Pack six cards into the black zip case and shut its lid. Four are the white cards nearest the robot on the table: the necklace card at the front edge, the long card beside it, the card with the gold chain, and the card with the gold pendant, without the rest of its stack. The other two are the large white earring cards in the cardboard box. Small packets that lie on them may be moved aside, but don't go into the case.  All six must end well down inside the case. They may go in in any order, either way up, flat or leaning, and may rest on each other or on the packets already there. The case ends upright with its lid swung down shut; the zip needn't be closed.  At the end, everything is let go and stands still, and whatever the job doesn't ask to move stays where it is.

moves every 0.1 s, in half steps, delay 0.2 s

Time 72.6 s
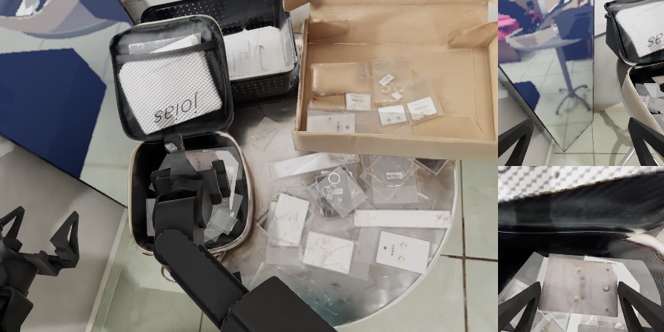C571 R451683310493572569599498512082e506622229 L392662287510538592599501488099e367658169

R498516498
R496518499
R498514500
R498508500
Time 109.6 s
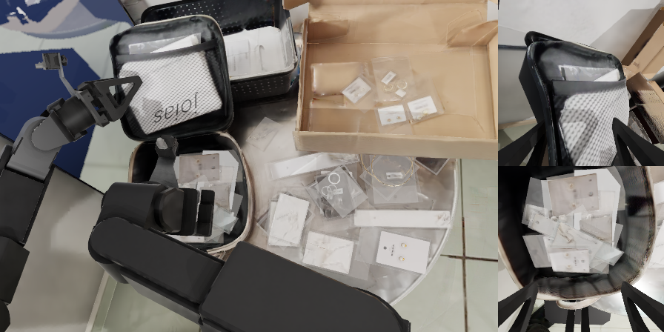C571 R454662283501599515600500490089e512596241 L429655344571525566564438455065e375631239

R559484475 L495470478516510512500
R583480472 L494462473520512515500
R565484485 L488472486514506510500
R554488482e549498475 L488472484515504508500
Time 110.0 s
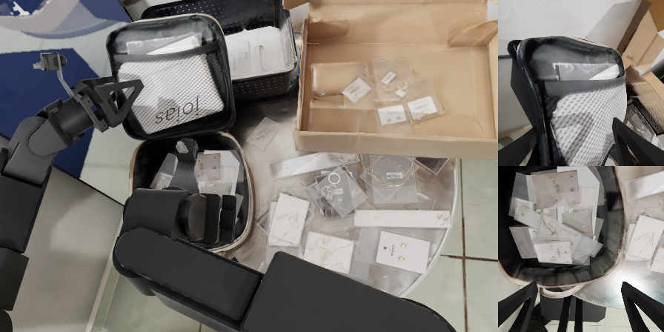C571 R465658280501599515600500491089e521593238 L431651339573525563565446446066e374634236

R557492474e556500468 L489472477520506511500
R585496470 L489472467524508515500
R565506473 L487482480516504510500
R553508472 L489480477515504508500
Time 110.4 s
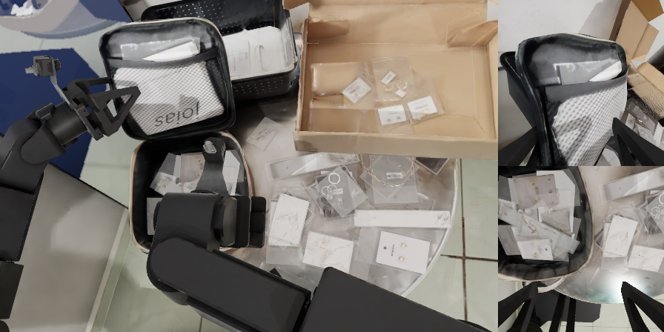C571 R476654278502599517600500491089e531591233 L431647335574523563566458438066e372636232

R554508468 L490478473518506512500
R583510462 L491476463522508513500
R567514470494504499500 L489482477515506508500
R554516468494502501500 L488486475516504510500
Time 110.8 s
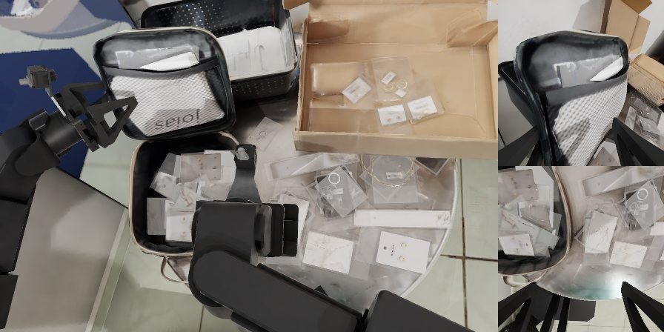C571 R487653275502599517600500491089e541589227 L431644330576521562565469431066e369639229

R554514466 L490488469518504514500
R583516458 L492488457520506515500
R583516460494504499500 L491490449525508521500
R564514465 L492488443530508524500
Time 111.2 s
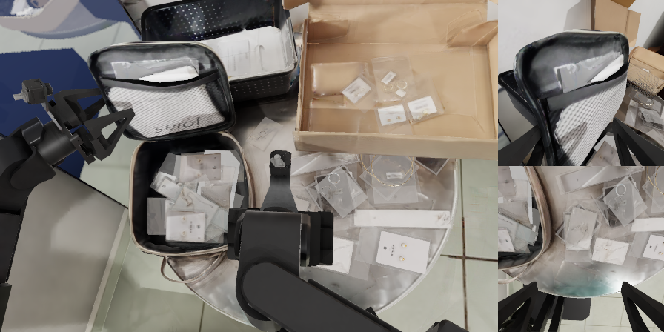C571 R498653271502599517600500492089e549587220 L431642324576521562565482426066e365641224

R535514473 L491492437532508524500
R517514479 L491496437531508522500
R503514481 L491502437530510524500
R501514482 L489506437530510524500
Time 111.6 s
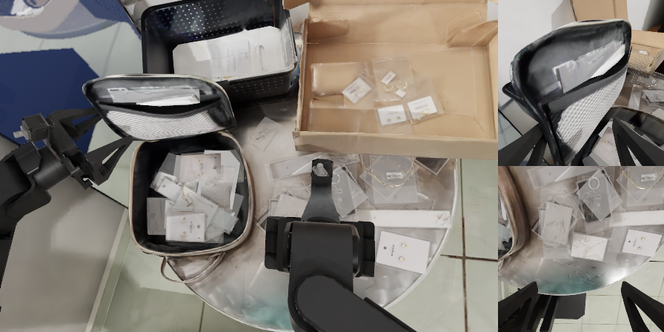C571 R505653269502599516600499491089e555586213 L431642313576520562562508422066e359644217

R502514484 L490514441532508524500
R504514483 L490526441530504524500
R504510487 L492534443526504525500
R507504493 L494532444526504525500
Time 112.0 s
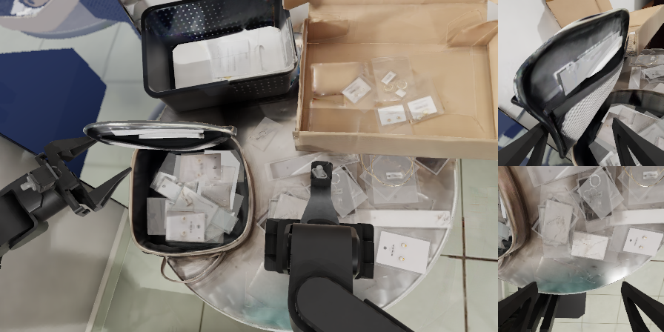C571 R505655268502599515600500491089e556586213 L430646303575520563555536424066e353646209

R503502495 L490528457528504524500
R501502496 L487524463528504524500
L485528466526502527500
L483528466528502524500
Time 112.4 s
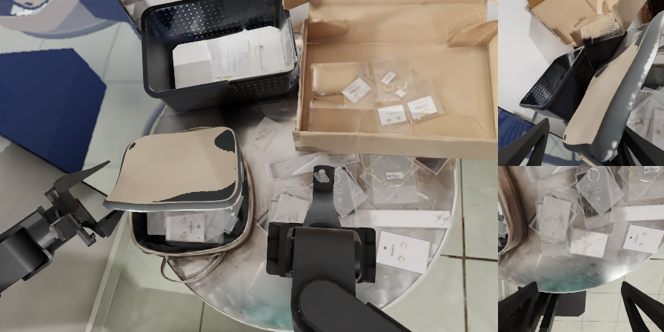C571 R505655267502599514600500491089e556586212 L429652295572520566545559433066e348646202

L487530467527506522500
L488532469525506523500
L484532476525506523500
L484534476525508523500
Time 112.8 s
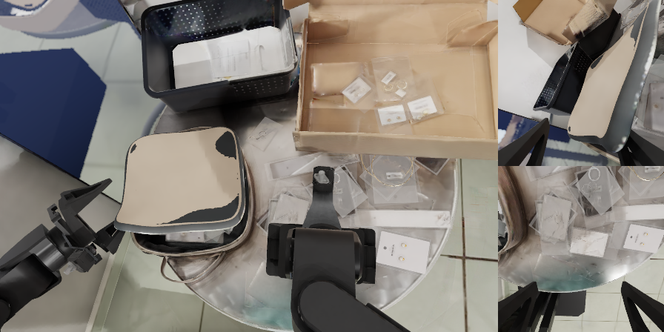C571 R505655267502599514600500491089e556586212 L428658290571518569532578447066e344646198

L479536483519506520500
L476538487510502515500
L469536494504500512500
L465530495499500506500
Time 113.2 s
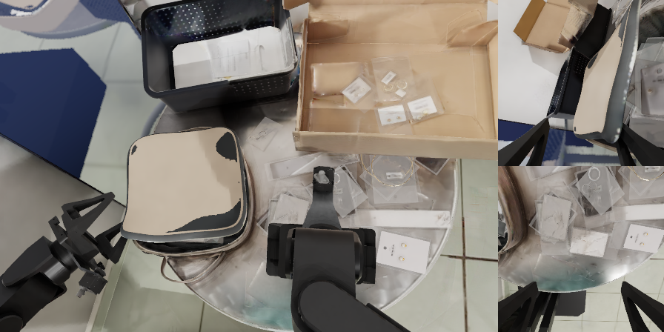C571 R505655267502599514600500491089e556586212 L427661286572514568520589460066e341645196

L460522500
L456518500
L447510493
L438500491
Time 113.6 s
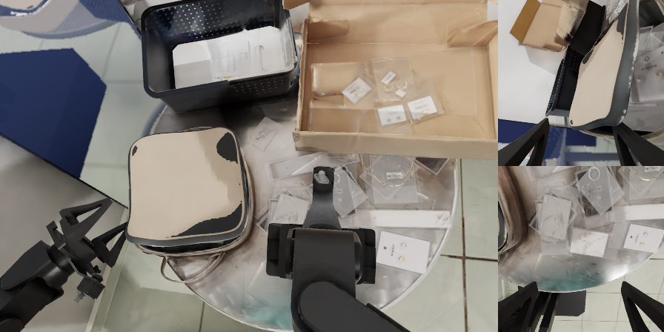C571 R505655267502599514600500491089e556586212 L423664285573516567518590460066e338643194

L434486479
L446474473
L456470474
L465474479
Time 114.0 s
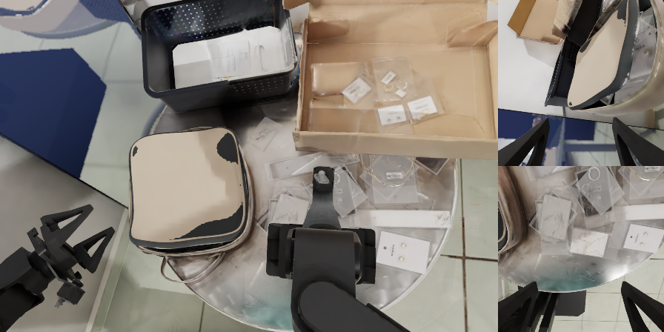C571 R505655267502599514600500491089e556586212 L413664282571518568517590459066e332640190

L474482486
L476484489
L477486491
L475486491
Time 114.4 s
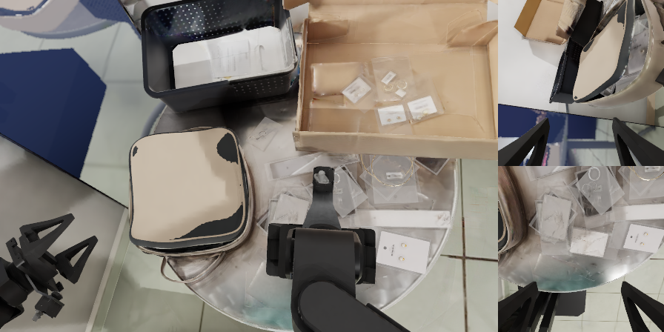C571 R505655267502599514600500491089e556586212 L409661279572517568517590459066e327637187

L479488491
L480488491
L480488491
L479488491
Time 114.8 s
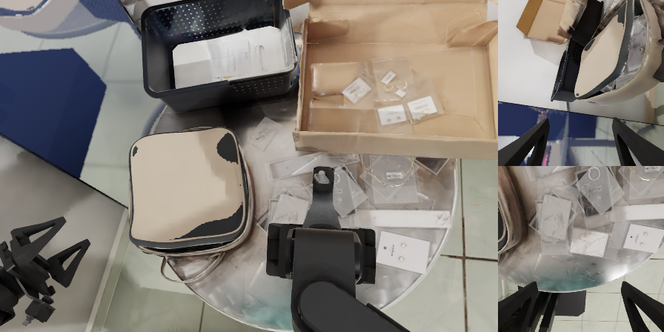C571 R505655267502599514600500491089e556586212 L407660277571517568517590459066e325636185

L483490494
L490492497
L492494499
L492494499
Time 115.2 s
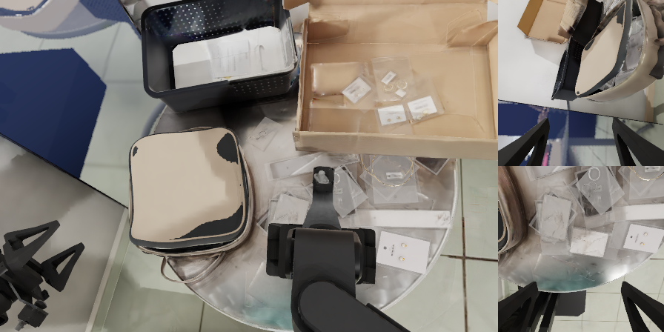C571 R505655267502599514600500491089e556586212 L405659276571518568517590459066e324635184

L492494499
L492494499
L492496501
L494498501
hold
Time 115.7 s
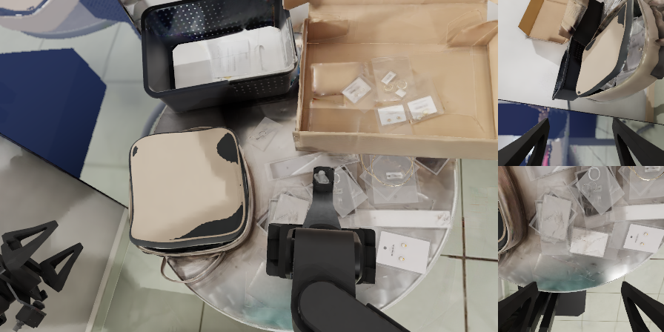C571 R505655267502599514600500491089e556586212 L405659276571517568517590459066e323634184

hold
hold
hold
hold
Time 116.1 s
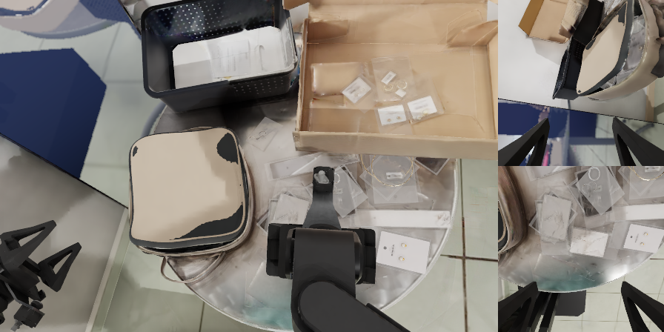C571 R505655267502599514600500491089e556586212 L404658276571517568517590459066e323634184

hold
hold
hold
hold
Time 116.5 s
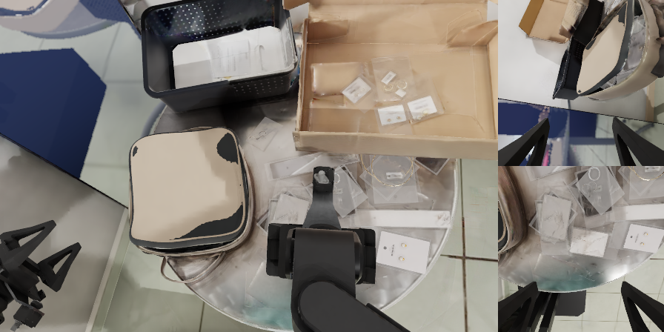C571 R505655267502599514600500491089e556586212 L404658276571517568517590459066e323634184

hold
hold
hold
hold
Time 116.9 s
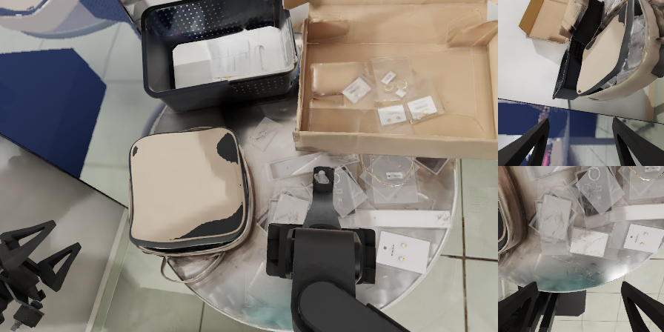C571 R505655267502599514600500491089e556586212 L404658276571517568517590459066e323634184

done
